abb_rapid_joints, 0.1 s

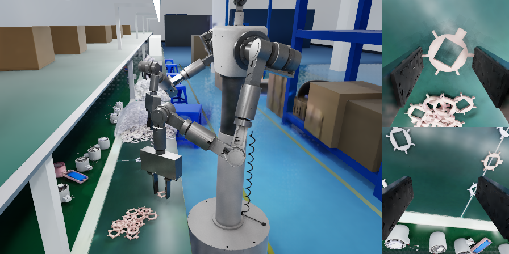R joints 150 -93 -130 -81 39 117 -137, 446 -73 140, 14 11 -98, -16 98 9, 63. L joints -106 -78 114 -108 -20 116 105, 448 428 41, 0 0 -100, -71 70 0, 49. Torso joints 287. Base. Camera 541 1381 663, -20 -92 -34, -98 21 0
T_ROB_R: MoveAbsJ [150.3,-93.4,-129.6,-81.2,39.1,117.1,-137.2], vmax, fine, tool0;
T_ROB_R: g_MoveTo 63.0;
T_ROB_L: MoveAbsJ [-106.0,-77.7,114.2,-107.6,-19.5,116.4,104.9], vmax, fine, tool0;
T_ROB_L: g_MoveTo 49.3;
Set_torso [287.0];
Set_base [0.0,0.0,0.0];

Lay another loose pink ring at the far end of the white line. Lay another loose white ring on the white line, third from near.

T_ROB_R: MoveAbsJ [149.8,-93.1,-128.3,-82.4,38.6,118.4,-137.5], vmax, fine, tool0;
T_ROB_R: g_MoveTo 62.4;
T_ROB_L: g_MoveTo 45.1;
Set_base [0.0,0.0,-0.1];
